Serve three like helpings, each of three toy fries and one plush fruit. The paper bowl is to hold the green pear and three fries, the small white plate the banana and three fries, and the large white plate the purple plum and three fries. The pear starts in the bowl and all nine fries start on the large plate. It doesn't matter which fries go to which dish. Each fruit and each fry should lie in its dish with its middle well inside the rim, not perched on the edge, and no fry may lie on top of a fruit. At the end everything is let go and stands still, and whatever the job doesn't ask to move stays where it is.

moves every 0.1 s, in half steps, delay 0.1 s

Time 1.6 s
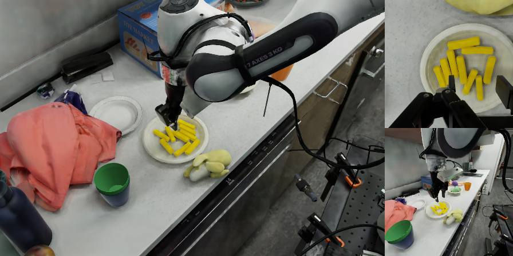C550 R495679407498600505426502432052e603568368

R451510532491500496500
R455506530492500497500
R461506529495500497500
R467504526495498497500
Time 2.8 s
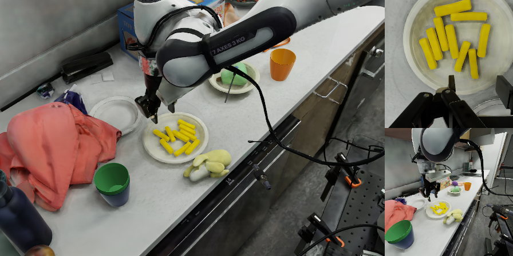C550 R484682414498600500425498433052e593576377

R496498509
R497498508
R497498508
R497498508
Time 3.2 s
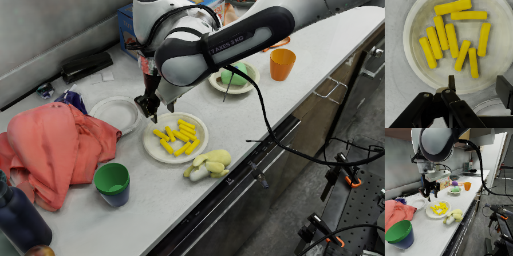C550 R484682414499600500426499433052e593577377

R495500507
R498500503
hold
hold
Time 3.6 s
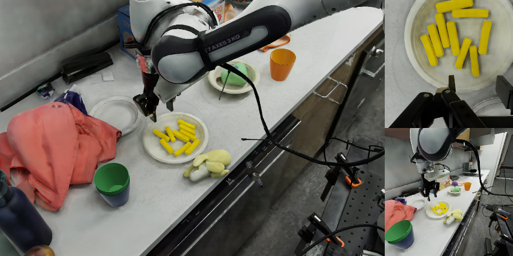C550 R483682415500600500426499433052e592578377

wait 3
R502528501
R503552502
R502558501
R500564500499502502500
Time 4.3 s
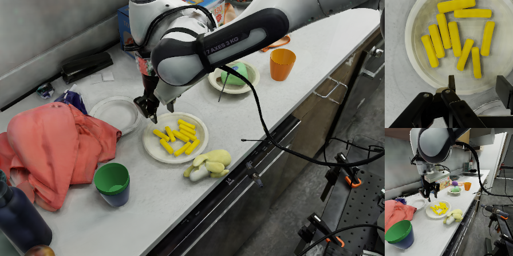C550 R484685415501600500426501432052e591579378

R498560499
R497552498
R497544498502504504500
R497536498504504505500
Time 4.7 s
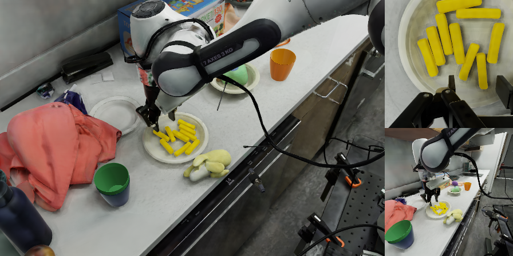C550 R484693415502600498427501432052e588582380

R497524498504504505500
R498520499502504504500
R498520499501504506500
R498522499501504506500
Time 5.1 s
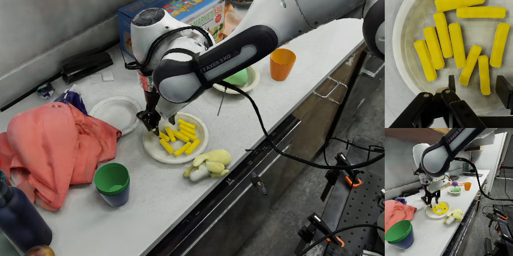C550 R484697415502600499427501432052e587583381

R498524499501504506500
R499524497502504504500
R499518497502504504500
R498512496502504504500
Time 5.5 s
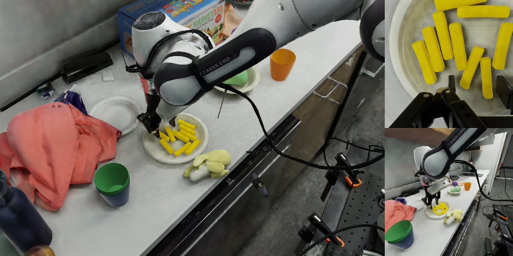C550 R484699415502600499427501432052e587584381

R497508498501504506500
R497504498503506507500
R498504499503506507500
R499504497501506506500
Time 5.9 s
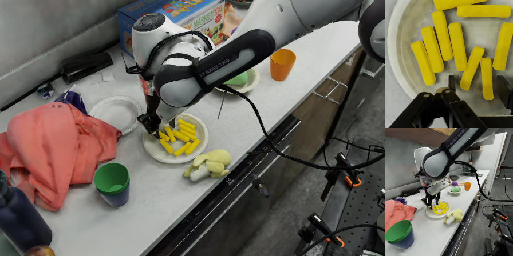C550 R483700415501600499426500432052e586584381

R502504497
R504500498
R503496499
R504494501
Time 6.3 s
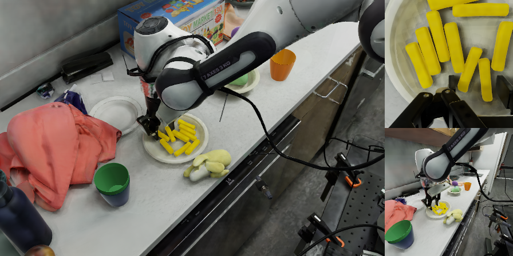C550 R483701415500600499425499434052e586584381

R504492501
R504492501
R504494501
R503498499
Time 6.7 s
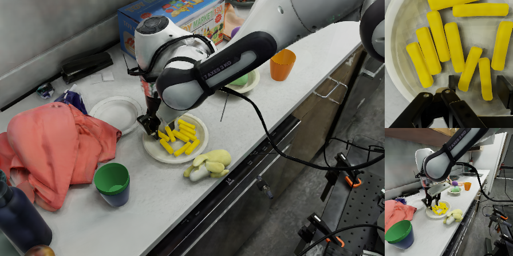C550 R483701415500600500425499434052e587584381

hold
hold
hold
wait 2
R498500499500498500460
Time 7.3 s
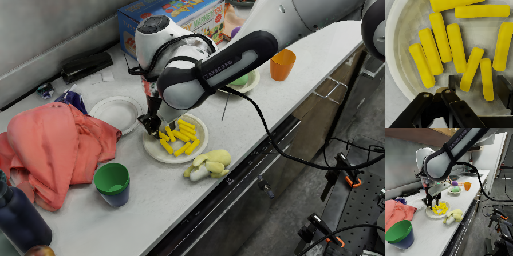C550 R484700415500600500425500434052e587583381

R498500499500498500460
R498500499500498500460
R498500499500498500460
R498500499500498500469
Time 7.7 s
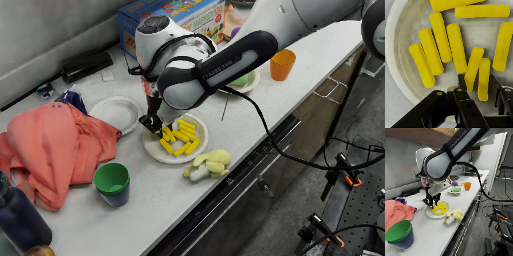C550 R484700415500600500425500434026e587583381

R498500499500498500479
R498500499500498500481
R500500500500498500481
R500500500500500500481
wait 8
R500482500
R500464500
R510454507500496500490
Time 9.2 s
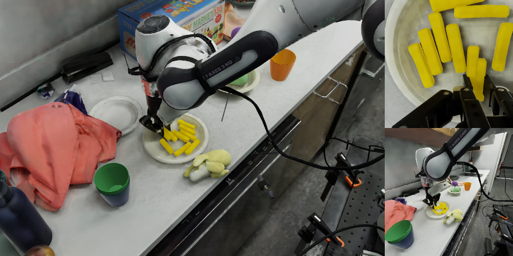C550 R483700415499600500425499434019e588583381

R520448514499492497490
R546454529499484497490
R564462541498478496490
R576472545497476498490
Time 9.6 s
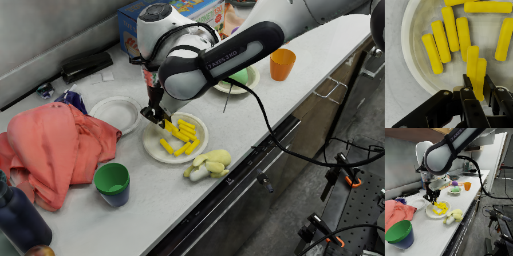C550 R486693420499600501429500429019e591580381

R585478546497472498490
R587482543497472498490
R585482542496470499490
R584482541496470499490
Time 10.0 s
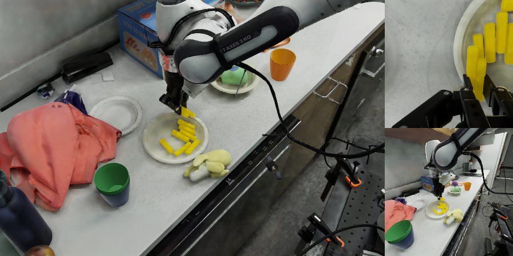C550 R497691428501600501439501421019e597577382

R580482543496470502490
R580482543496470502490
R577482543498470503490
R576482545498470503490
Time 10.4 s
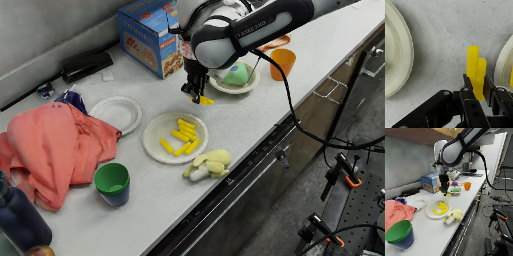C550 R511689438502600500453501412019e603573382

R574482544498470503490
R573484545497470505490
R571486544498470506490
R564490541498472506490
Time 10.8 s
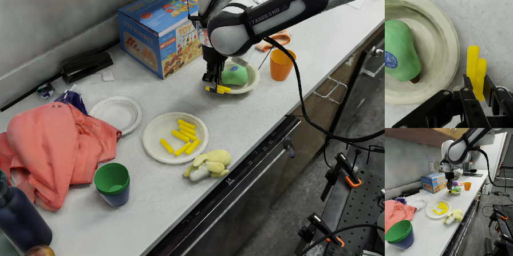C550 R523687447502600500467501405019e608571382

R547492527499480504490
R535498519499486504490
R527504514499488504490
R524508514499490504490
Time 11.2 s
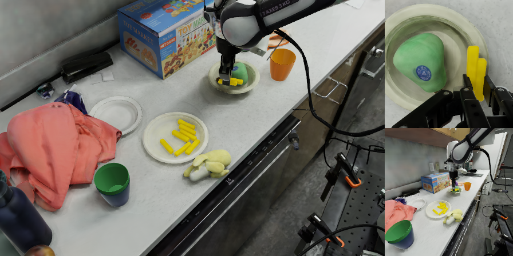C550 R530687452502600500476501403019e611570382

R518504510499494504490
R510508507
R503510502
R501514503
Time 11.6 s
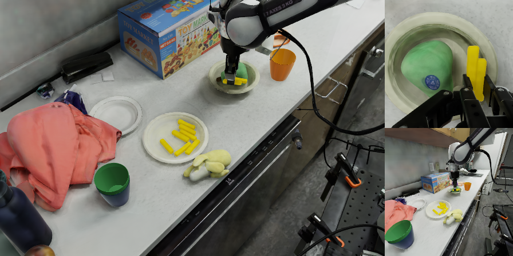C550 R533689453502600500479500402019e612569383

R501518503
R501520506
R502522508
R499520509
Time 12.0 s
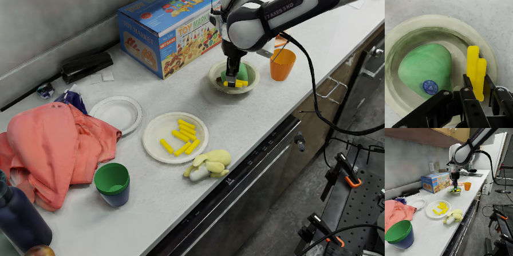C550 R533690453502600500479500402019e612569383

R496516509
R496512509
R493508510
R493508510
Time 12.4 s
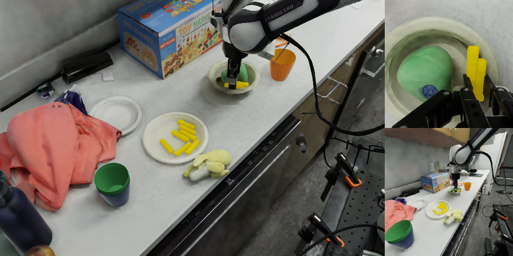C550 R534692453501600500479500402019e612570383

R494506508
R495506504
R494502501
R493500500
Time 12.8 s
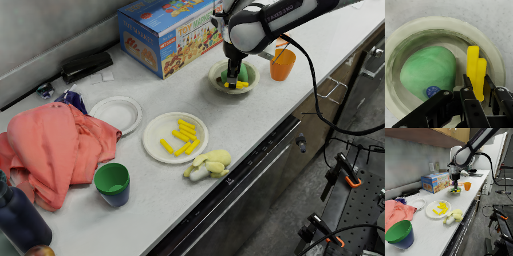C550 R534693454500600500479500402019e612570384

R494498498
R496496499
R496496499
R497498501
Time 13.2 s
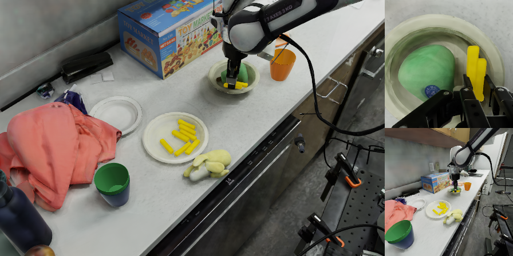C550 R533693454500600500479500402019e612570384

hold
hold
hold
hold
R500500500498500499514
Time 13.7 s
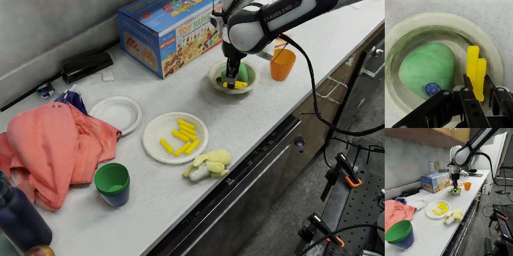C550 R533693454500600500479500402019e612570384

R500500500498500499508
R501500498498500499508
hold
R504500498
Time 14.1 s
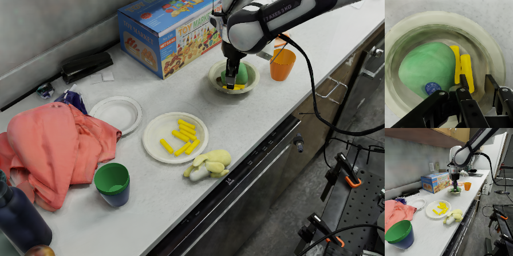C550 R533693454500600500479500402026e612570384

hold
hold
hold
hold
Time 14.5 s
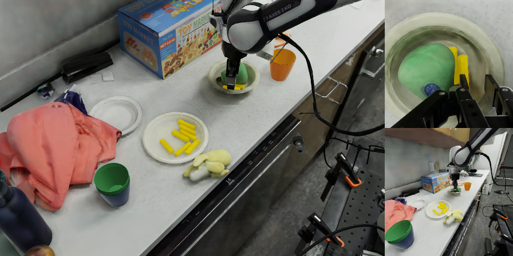C550 R533693454500600500479500402026e612570384

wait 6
R500482500
R500464500
R491454492500502500500
R484450481502506501500
R463462458502512501500
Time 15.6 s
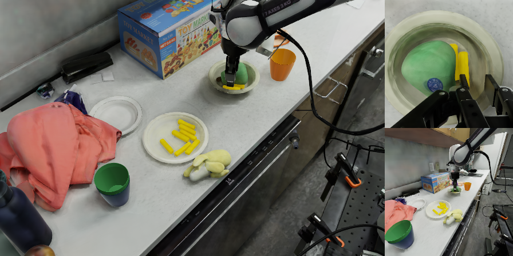C550 R532690455500600499479499402026e612570384

R447474439503518499500
R438486428501522498500
R433494425501526498494
R432498429501528498494
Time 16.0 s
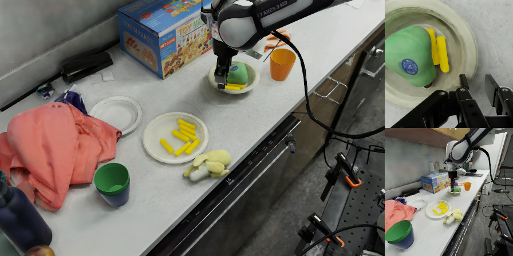C550 R523687446499600499471498404025e610570381

R432502434501528498495
R452504457502520497500
R449508458502520497500
R445510457504522498500
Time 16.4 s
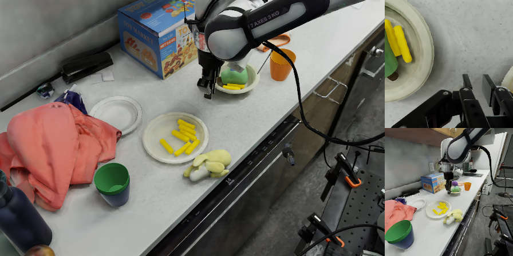C550 R515687437499600498462498408020e607570379

R435512450504526498500
R448510462504520498500
R445510460504520498500
R442510458504522498500
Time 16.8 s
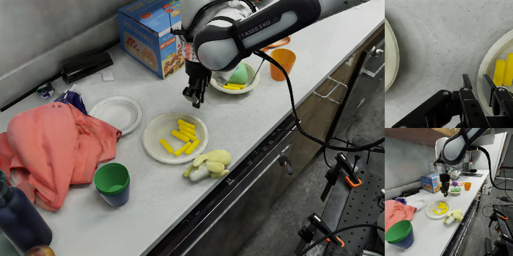C550 R506688429499600498452497412020e603572379

R438510453504524498500
R448508462505518496500
R453508465505514496500
R459506474505512496500
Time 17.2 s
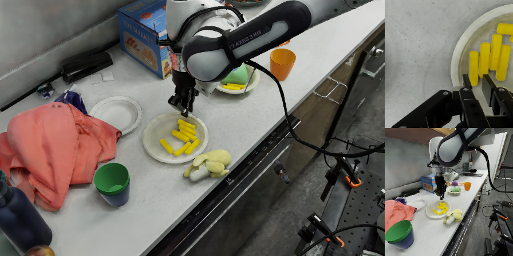C550 R498689421499600498445498417020e599573378

R464506478504510498500
R466506482504508498500
R471506485504506498500
R476504489504506498500
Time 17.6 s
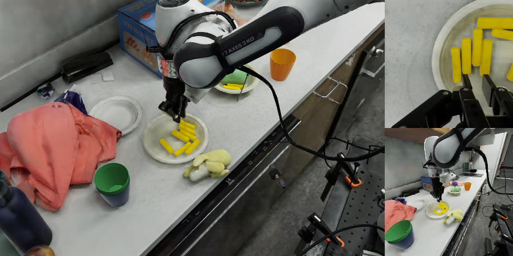C550 R494689418499600498442497418020e597575378

R479504488504504498500
R481504489506504499500
R481504489506504499500
R481502489506506499500
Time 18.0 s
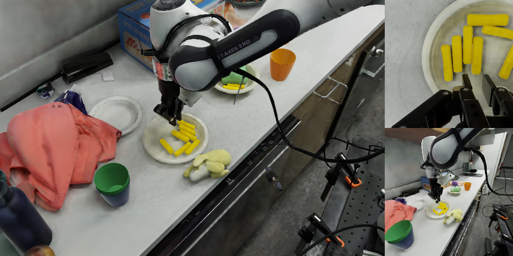C550 R491690416499600497442497419020e595576378

R486502493504504498500
R489502498504504498500
R493502500504504498500
R494502501506504499500
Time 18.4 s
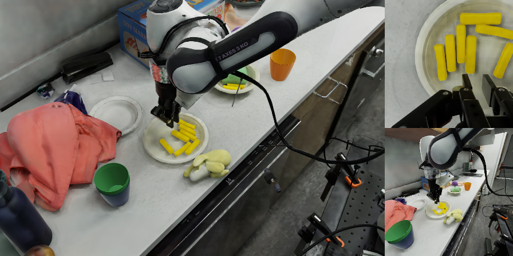C550 R490690415499600497441497419020e594576378

R494502501506502499500
R496500502506502499500
R496500499
hold
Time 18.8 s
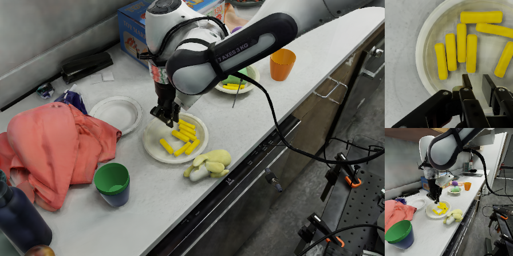C550 R490690415499600499440499420020e594577378

hold
hold
hold
hold
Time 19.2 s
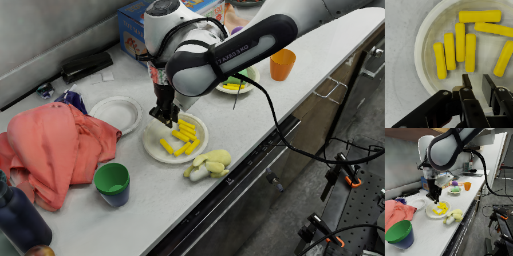C550 R489690415500600500440500420020e594577379

R502516501
R502530501
R502538501
R499540502
R499534502
R498526503
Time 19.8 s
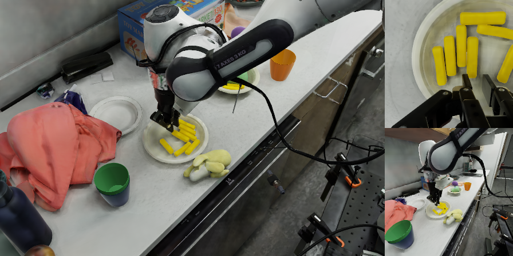C550 R490696414501600499440500420020e592579380

R498522503
R499520504
R501520503
R501520503
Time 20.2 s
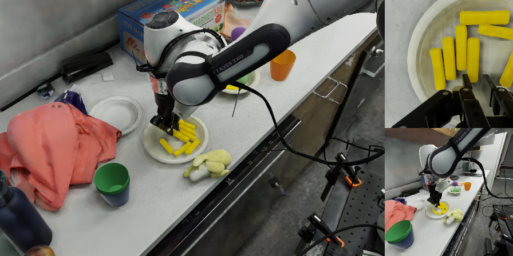C550 R489698414501600499440500420020e591580381

R502516504
R502510504
R502506504
R502502504
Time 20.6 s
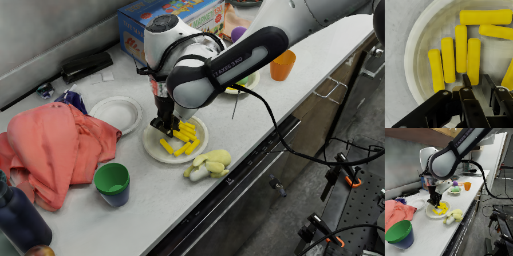C550 R489700414501600499440499420020e591581381

R502502504
R502502504
R505502503
R506502502
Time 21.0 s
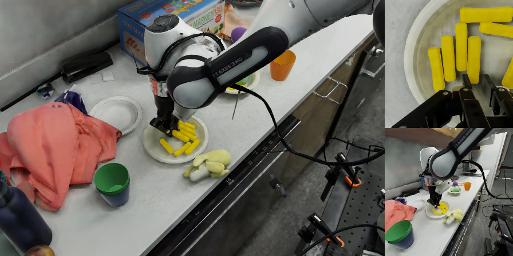C550 R489700415500600499440499420020e591581381

R506500499
R504496498
R504496498
R504496498
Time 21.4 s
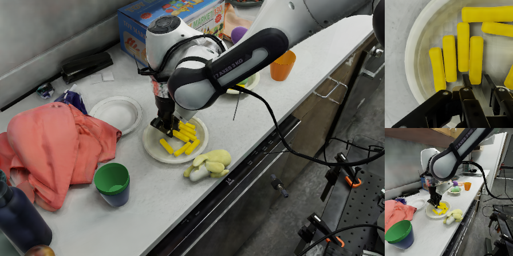C550 R489701415499600500440499420020e591580381

R504496498
R504496498
R503496499
R502496501
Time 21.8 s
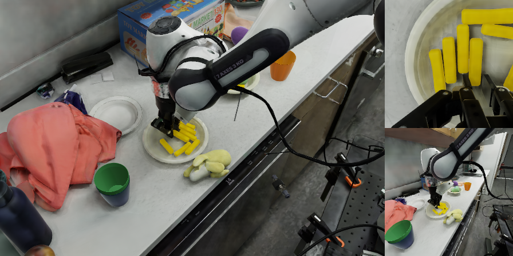C550 R489701415499600500440500420020e591580381

hold
hold
hold
hold
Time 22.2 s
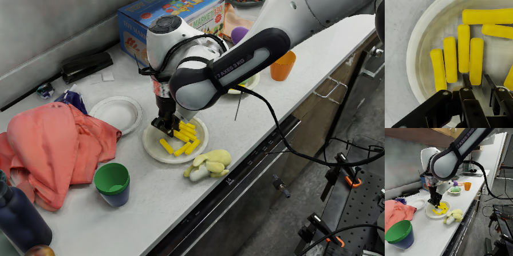C550 R490700415499600500440500420020e591580381

hold
R500500500498500499480
R500500500498500499480
R500500500498500499482
R500500500498500499489
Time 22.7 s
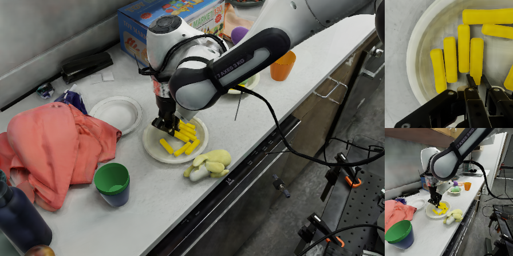C550 R490700415499600500440500420011e591580381

R501500498498500499489
R500500500498500499489
hold
hold
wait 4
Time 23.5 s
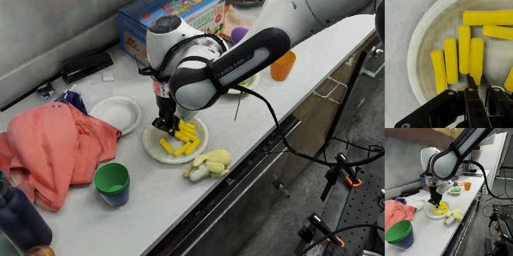C550 R490700415500600500440500420011e591580381

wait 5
R498504499
R498504499
R498504499
R498504499
hold
hold
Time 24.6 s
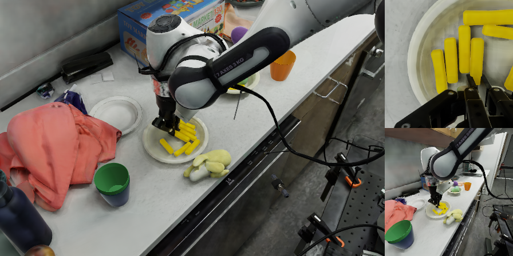C550 R490700415500600499440500420011e591580381

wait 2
R498482499
R498464499
R509452508500496500490
R522446518500492500490
R546448536501486498490
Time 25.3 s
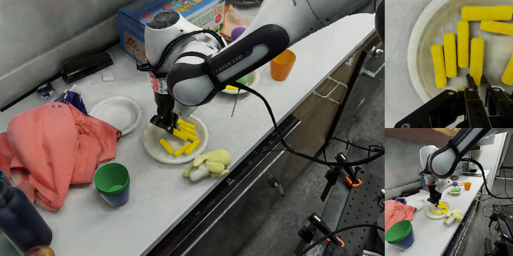C550 R489697416499600499441499419011e592579381

R565454550501480498490
R578462559501476498490
R569472540501482498490
R573478538503480499490
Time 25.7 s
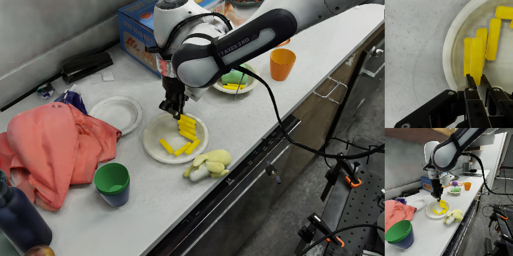C550 R496692426500600499450499414011e596577382

R577478536503478499490
R583476542503474499490
R571478534503480499490
R572478537502480501490
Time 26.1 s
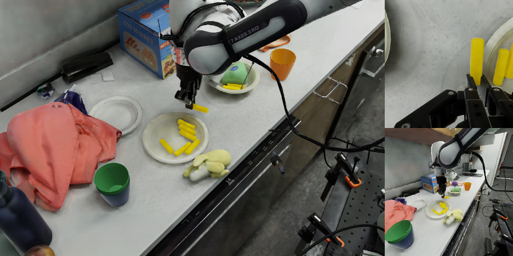C550 R505691434500600499460499408011e601575383

R572478540502478501490
R579478547502476501490
R567480536503480499490
R570480539503480499490
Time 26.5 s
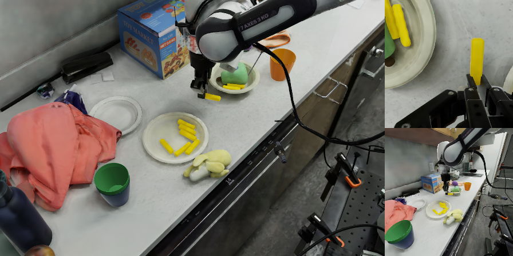C550 R513689443500600498470498405011e605573384

R573480538503478499490
R575480542503476499490
R568482535503480499490
R563488529503484499490
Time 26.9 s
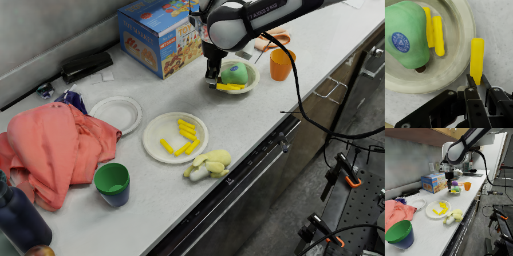C550 R520688450500600498480498402011e608573385

R554496520503488499490
R547500516503490499490
R539498510503492499490
R531504504
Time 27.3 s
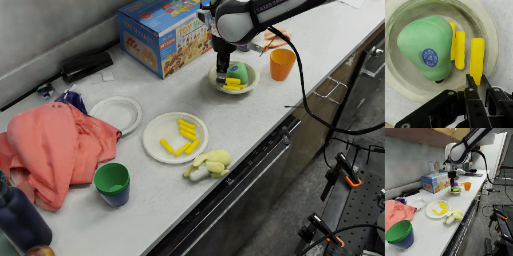C550 R526689455500600498486498401011e610572386

R523508501
R518512498
R517514500
R515518503
